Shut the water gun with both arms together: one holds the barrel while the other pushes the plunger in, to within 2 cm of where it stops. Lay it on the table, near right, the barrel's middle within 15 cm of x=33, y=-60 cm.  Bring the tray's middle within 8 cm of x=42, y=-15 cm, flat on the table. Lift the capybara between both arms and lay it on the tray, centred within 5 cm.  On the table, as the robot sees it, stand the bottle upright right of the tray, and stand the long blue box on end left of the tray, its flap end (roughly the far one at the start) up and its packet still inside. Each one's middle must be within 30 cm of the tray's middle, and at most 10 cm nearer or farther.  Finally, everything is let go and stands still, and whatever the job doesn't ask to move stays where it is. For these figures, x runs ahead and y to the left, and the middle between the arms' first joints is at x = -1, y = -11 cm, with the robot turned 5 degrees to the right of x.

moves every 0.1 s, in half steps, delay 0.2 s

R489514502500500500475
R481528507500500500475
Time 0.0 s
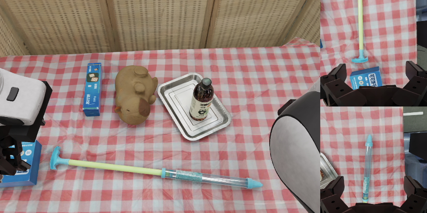C559 R564619292500600501497501400085e561536174 L441619299500600502493502400085e435536179

R457560513500502500479
R436590518500502500488
R411622522498506502500
R397642526495506503500
R390652527495508503500
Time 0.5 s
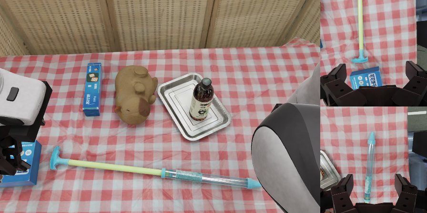C559 R558627295501600503496503400060e560534179 L441619299500600502493502400085e435536179

R390656529493510503500
R392656531493510503500
R392656531493510503500
R400644531495508503500
R406630528493508503500
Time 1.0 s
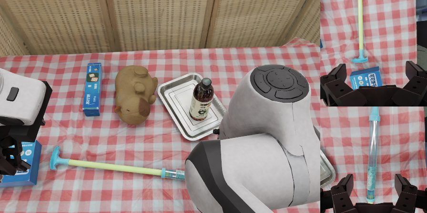C559 R540653300502600502493503400060e558529199 L441619299500600502493502400085e435536179

R427600527495506503500
R445574526496504501500
R467546519
R480526513
R489514508
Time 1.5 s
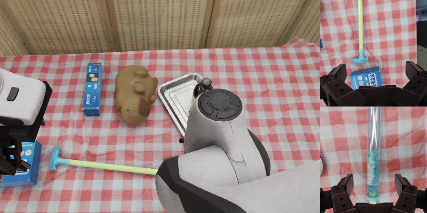C559 R528670303500600500490500401060e555529221 L441619299500600502493502400085e435536179

R491508507
R493508505
R493508503
R494508501
R496506499
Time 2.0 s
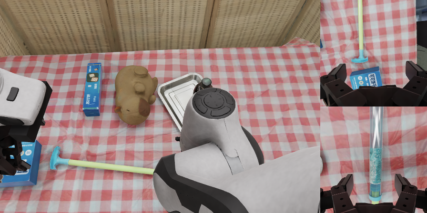C559 R527671304500600500489500401060e555529224 L441619299500600502493502400085e435536179

hold
hold
hold
hold
hold
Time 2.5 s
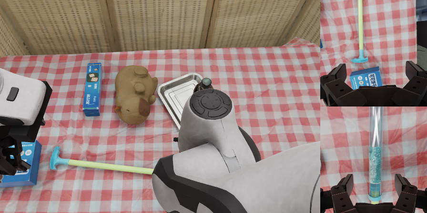C559 R526672304500600500489500401060e555530227 L441619299500600502493502400085e435536179

R502512498
R502526498
R505556497
R509580493
R512598490
R516604490
R513588492
R509568495
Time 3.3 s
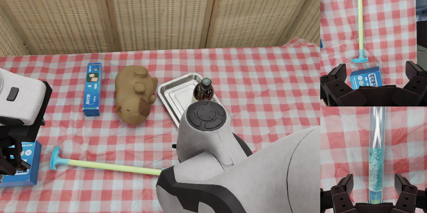C559 R526684304501600501490501400060e555533236 L441619299500600502493502400085e435536179

R504540501500502502460
R501518504500500500460
R501504506500500500460
R503498507500500500460
R503496507500500500463
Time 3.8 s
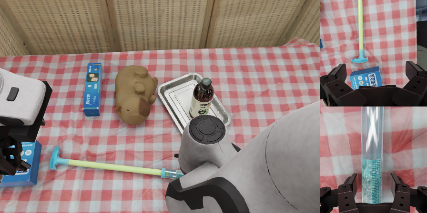C559 R527693302500600499490499401036e555537246 L441619299500600502493502400085e435536179

R504498503500500500473
R506498501500500500475
R504498501500500500475
R504498501500500500475
hold
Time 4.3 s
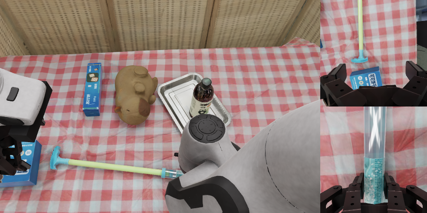C559 R527693303500600500489500401025e555537246 L441619299500600502493502400085e435536179

hold
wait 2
R512488498
R525478498
R559464495500496500490 L516506499500500500460
R595454491 L533512497500500500460
